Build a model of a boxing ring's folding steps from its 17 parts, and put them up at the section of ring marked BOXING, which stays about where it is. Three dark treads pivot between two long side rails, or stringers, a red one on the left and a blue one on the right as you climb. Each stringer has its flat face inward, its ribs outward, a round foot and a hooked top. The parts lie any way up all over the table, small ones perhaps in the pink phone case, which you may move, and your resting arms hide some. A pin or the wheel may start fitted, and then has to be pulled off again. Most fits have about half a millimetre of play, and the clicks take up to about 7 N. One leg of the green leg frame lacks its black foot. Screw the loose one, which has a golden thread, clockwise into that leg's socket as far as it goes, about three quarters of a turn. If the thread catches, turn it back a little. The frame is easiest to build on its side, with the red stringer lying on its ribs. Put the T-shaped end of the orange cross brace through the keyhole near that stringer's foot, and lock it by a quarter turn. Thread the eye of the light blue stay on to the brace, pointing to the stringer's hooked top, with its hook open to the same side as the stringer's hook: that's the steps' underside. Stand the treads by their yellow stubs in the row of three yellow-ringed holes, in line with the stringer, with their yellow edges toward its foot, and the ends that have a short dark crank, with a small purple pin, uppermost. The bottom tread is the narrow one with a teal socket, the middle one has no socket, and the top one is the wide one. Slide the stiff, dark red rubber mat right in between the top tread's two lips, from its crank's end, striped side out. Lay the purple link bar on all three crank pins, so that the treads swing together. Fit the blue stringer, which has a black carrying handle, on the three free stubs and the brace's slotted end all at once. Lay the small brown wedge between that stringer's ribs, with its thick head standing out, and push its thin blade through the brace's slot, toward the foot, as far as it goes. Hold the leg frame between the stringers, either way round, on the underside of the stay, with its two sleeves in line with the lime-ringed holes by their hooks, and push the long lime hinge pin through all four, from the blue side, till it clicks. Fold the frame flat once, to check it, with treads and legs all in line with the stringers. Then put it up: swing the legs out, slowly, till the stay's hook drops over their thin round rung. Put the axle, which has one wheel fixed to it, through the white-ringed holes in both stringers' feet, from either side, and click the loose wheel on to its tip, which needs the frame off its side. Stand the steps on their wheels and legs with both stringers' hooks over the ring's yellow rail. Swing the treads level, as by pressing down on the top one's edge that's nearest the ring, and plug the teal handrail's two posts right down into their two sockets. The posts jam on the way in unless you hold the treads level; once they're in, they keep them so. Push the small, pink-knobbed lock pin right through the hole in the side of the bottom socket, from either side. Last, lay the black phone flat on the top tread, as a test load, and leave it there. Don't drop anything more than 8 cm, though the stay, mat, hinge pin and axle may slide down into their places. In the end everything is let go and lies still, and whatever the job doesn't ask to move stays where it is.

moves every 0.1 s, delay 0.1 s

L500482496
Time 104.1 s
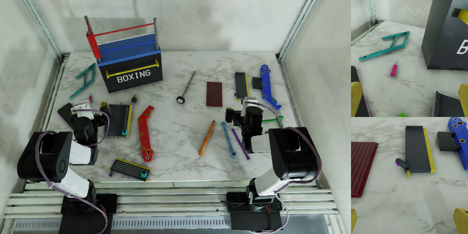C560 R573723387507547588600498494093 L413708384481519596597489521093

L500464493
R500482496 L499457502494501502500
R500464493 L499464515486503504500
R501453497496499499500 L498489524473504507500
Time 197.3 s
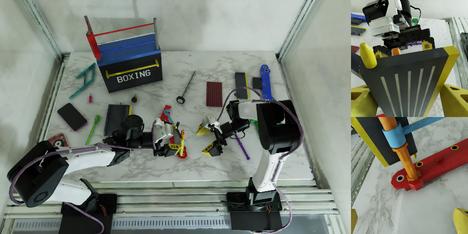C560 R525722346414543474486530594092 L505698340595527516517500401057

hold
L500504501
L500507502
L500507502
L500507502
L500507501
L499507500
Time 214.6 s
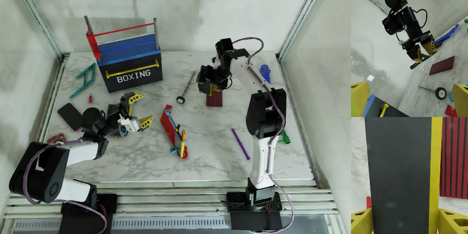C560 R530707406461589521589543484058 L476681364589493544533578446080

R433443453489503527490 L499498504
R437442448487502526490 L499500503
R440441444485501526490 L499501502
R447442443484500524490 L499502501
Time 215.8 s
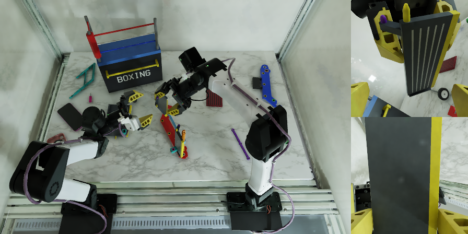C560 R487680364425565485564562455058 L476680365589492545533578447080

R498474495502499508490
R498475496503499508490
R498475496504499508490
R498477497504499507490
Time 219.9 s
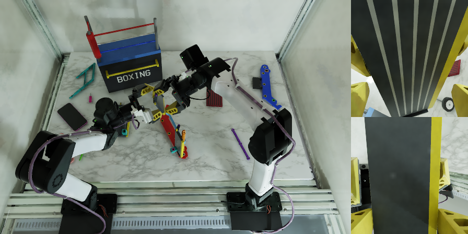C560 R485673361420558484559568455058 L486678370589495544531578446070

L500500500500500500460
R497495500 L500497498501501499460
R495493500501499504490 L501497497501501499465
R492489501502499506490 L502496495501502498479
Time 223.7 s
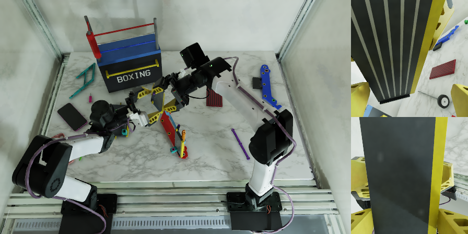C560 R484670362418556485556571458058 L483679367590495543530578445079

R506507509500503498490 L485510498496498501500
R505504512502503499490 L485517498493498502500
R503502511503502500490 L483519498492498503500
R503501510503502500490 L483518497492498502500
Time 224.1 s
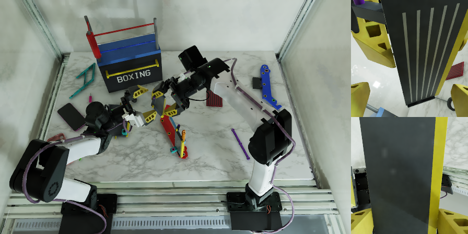C560 R485673359421558481560566455057 L480674366590490542532581451079

R502501509503502500490 L484519498492498502500
R500500506503501500490 L487521499491498502500
R499500504 L489520500491498502500
R499499504 L491518501491498502500
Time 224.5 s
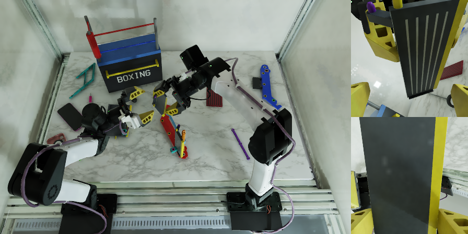C560 R486673360421558482559566454057 L478674365590489542532582452079

R499499503 L491518501491497502500
R499499503 L491518502491497502500
R499499502 L491519503491497502500
R499499502 L493518503491498502500
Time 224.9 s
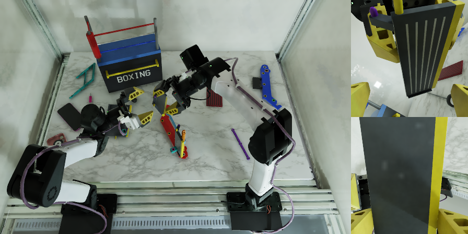C560 R486673361421559483559567455057 L477675364590489543532581452079

L497515502492499502500
L499512501494500502500
L500508501496500501500
L500504500
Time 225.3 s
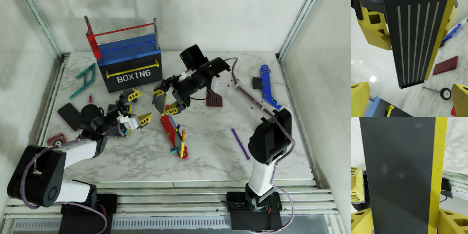C560 R485673361421559483559567456057 L476678365589493544532579447079

hold
hold
hold
hold
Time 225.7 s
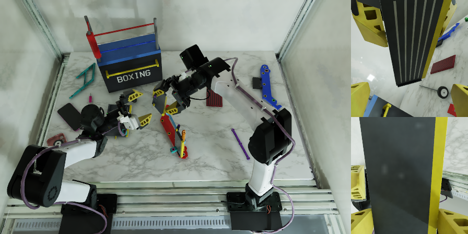C560 R485673361421559483559567455057 L476679365589494544532578446079

L504501503503502498500
L508502505505505495500
L512503507506507494500
L514498507509507492500
L516484505511506493500
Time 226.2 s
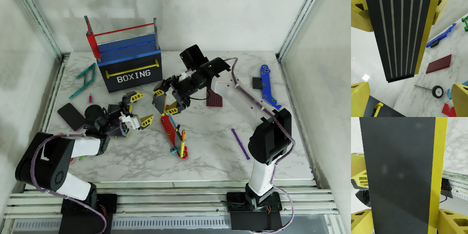C560 R485673361421559483559567455057 L477685367590494542532575442079

L518476505512504494500
L519472505512503495500
L518479507509501496500
L515486509506500497500
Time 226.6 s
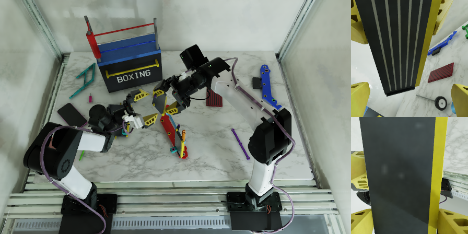C560 R485673361421559483559567455057 L482682367592489537532577445079

L513489511505498498500
L511488512505497498500
L511489513504497498500
L511492514504497498500
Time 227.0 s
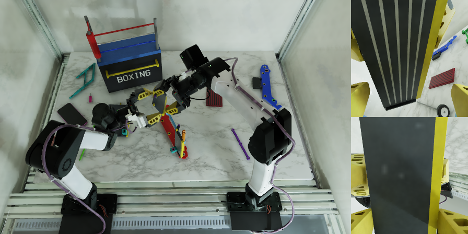C560 R485673361421559483559567455057 L485681367593487534531578445079

L510494514503496499500
L508496513502496499500
L506494511503496499500
L504495511503496499500
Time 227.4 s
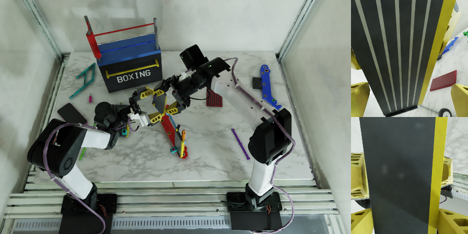C560 R485673361421559483559567455057 L487680368593486534531578446079

L504495511503496499500
L504496511503497499500
L504495510503497499500
L503496508503497500500
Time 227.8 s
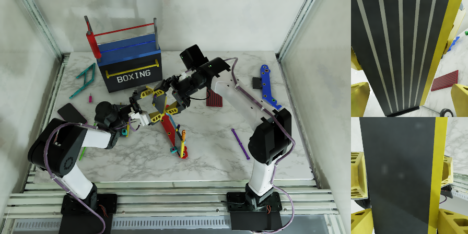C560 R485673361421559483559567455057 L487680369593486535532578446079

L502497505502498500500
L501498503
hold
hold
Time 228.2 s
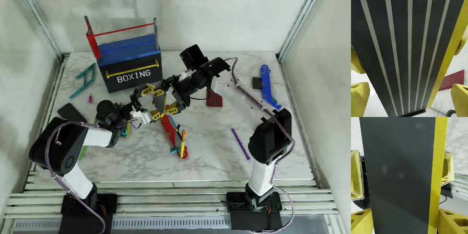C560 R485673361421559484559567456057 L488678371592485537534579449079

L500502500
L500502500
hold
hold
L500501499500500500460
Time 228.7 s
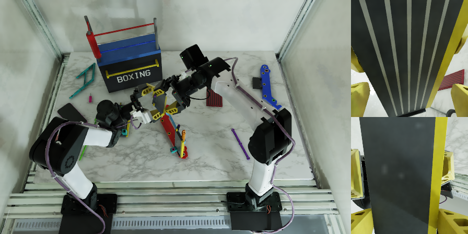C560 R485673361421559484559567456057 L488679371592485537534579449079

L500500499500500500460
L500500499500500500460
R496494502501500503490 L500499498500501499460
R494492502502499505490 L501498497501501499466
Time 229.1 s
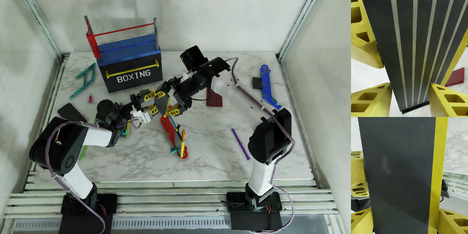C560 R487675361424563483562563453058 L487679372591486539534579449026

R490488502503498507490 L503498494500503499483
R490489501504498507490 L507502489499506500500
R495495497501498503490 L504502492499504500500
R498500494 L502501495
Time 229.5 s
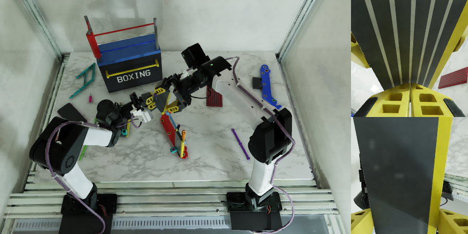C560 R486673363420559486558568456057 L487679372591485539535579450000

R500502493 L501501496
R500502493 L501501496
R500502493 L501501496
R500502494 L500501496
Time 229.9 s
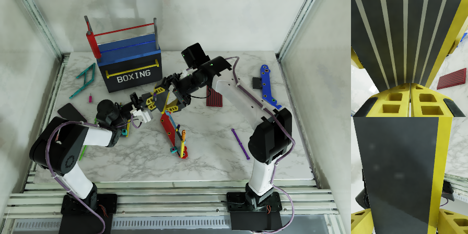C560 R486673363420558486558569456057 L487679372591485539535579449000

R501502494 L500500497
R501502495 L500498499
R502502496 L500497500
R502502497 L500497501
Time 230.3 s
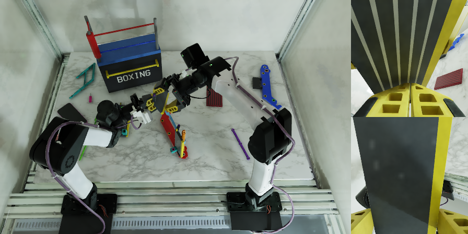C560 R485673363420558485558569456057 L488680371592486537534578448000

R502502497 L499497501
R501502497 L499497501
R502502497 L499497501
R501502497 L499497501
R501502498 L499497501
R501501498 L499497502
R501501498 L499497501
R501501498 L499497501
R501501498 L499497501
L499497501
L499497501
L499497501
L499497501
L499498501
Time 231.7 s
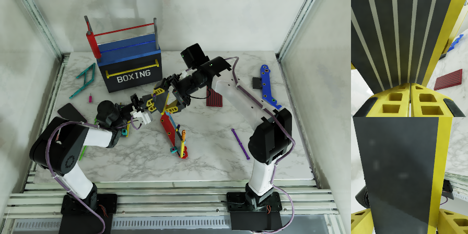C560 R486672362420558485558568456057 L488680371592486537533579448000

L499498501
L499498501
L499498501
L499498501
L499498501
L500498501
L500498501
L499498501501500500540
L500498501501500500540
R500503500 L499497502501499500540
R500507501 L499497502501499500540
R500507501 L499497502502499499533
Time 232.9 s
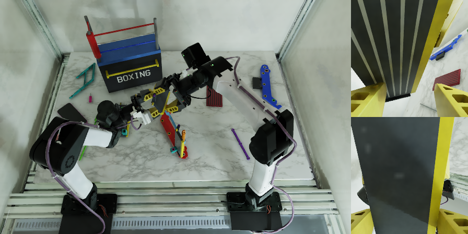C560 R486671362420558486558570457057 L488680370592486536532578447055

R500509501497500499490 L499495502502499499514
R500510501497500498490 L499494502503499499500
R500509501497500498490 L499495502
R499509501497500498490 L499495502
R500509501497500498490 L492496499
R500509501497500498490 L484498496
R500509501497500499490 L486498495
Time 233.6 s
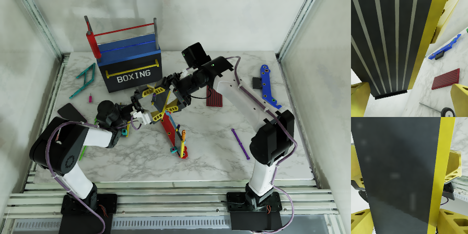C560 R486671362420558485558569457057 L487680371592486537533578448078

R500503502 L486503490
R501486509506502504490 L487517487494503503500
R502482511508503504490 L487519487492503503500
R501482510508502504490 L491524487489504504500
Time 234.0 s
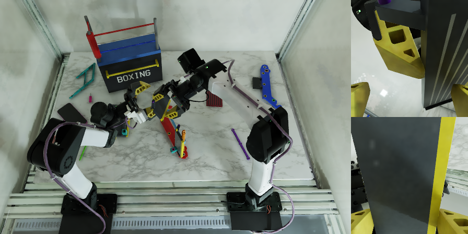C560 R485677359423560478562562452057 L483674371590479539538582457079

R500482509508502504490 L494528488487505504500
R500482509508502504490 L494531489486505504500
R500483508507502504490 L492532490486505504500
R500484507506502504490 L492531489486505504500
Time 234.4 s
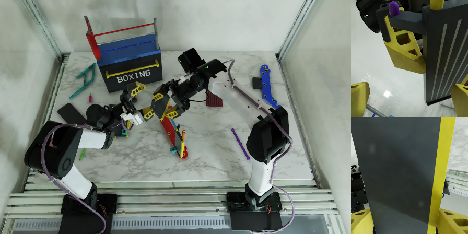C560 R485677359423560479562563453057 L480673369590477538538583460079

R500489505505501502490 L492531489486505504500
R500495504503501501490 L495531489486505504500
R500500502 L497529491486505504500
R500503501 L500528492486505504500
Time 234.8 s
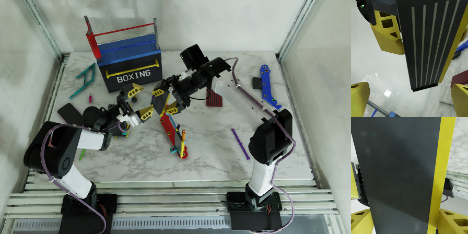C560 R485672361420558484558568456057 L477674368590477538538583460079

R501503500 L500528492486505504500
R501503500 L500528493485505504500
R500503499 L500529493485504504500
R500503499 L501526495486504504500
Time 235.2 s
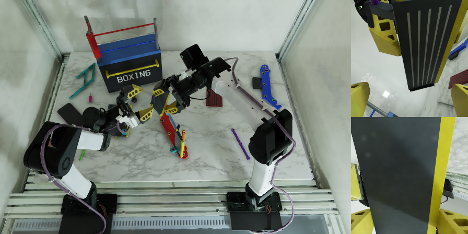C560 R485672361420558484558568456057 L477675367590478537537583459079

R500503499 L501521498488503503500
R500503499 L501516501491501503500
R500503499 L500512502493500502500
R500503499 L501508502495500501500
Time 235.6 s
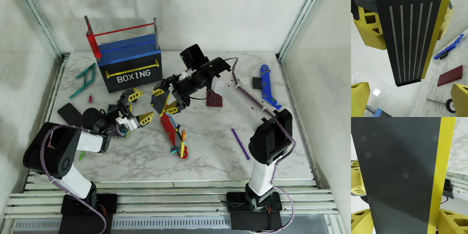C560 R485672361420558484558568456057 L477679366592483536534580451079

R501503499 L500504502
R501503499 L500502501
R500503499
R500502499
